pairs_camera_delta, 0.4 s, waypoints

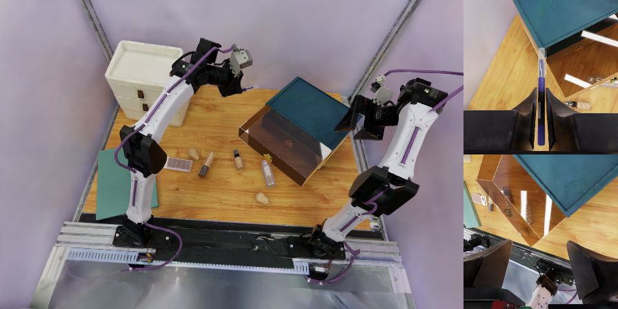R 375 -76 808, -44 -2 90, 87 25 44, 85. L 29 -232 881, 79 -4 61, 34 86 -38, 10. Camera 949, 3 -51 -86

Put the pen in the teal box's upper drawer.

R: position x=+0 y=+0 z=+0 grip=+1 | L: position x=+138 y=+101 z=+30 rotation rx=-0.3 ry=+13.3 rz=+20.6 grip=-10
